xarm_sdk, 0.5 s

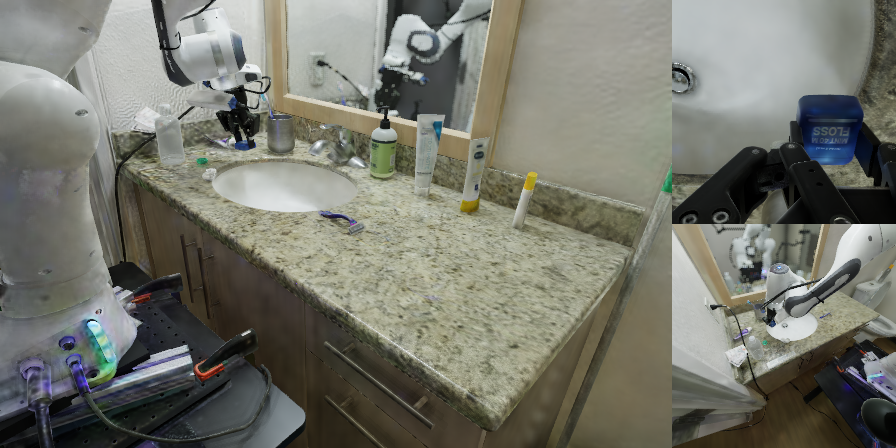R 581 392 64, 25 5 -97, -23 97 -1, 41. Camera -88 -580 388, 66 61 -45, 68 -73 2
arm.set_servo_cartesian([580.6, 392.0, 63.6, -179.3, 15.0, -166.8])
arm.set_gripper_position(391)

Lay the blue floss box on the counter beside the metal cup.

arm.set_servo_cartesian([609.1, 462.5, 49.9, -179.6, 14.9, -165.3])
arm.set_gripper_position(5)
